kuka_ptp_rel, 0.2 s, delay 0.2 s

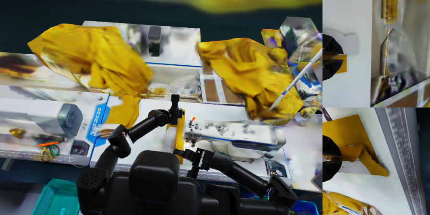R joints -15 -74 44 -134 55 -14 29, 331 -97 44, 39 64 -67, 1 72 69, 9. L joints -61 1 -63 -60 90 30 52, 638 -104 34, 66 -20 -72, -11 -98 17, 9. Camera -101 -25 1165, 55 3 -83, 9 -100 2

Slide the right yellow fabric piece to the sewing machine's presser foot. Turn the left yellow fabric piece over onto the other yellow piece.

R: PTP_REL {A1 0.00, A2 -0.06, A3 -0.02, A4 -0.03, A5 -0.03, A6 0.01, A7 0.00}
R: GRIP(5.9)
L: PTP_REL {A1 0.06, A2 1.66, A3 0.55, A4 -3.53, A5 1.28, A6 0.68, A7 2.33}
L: GRIP(23.6)
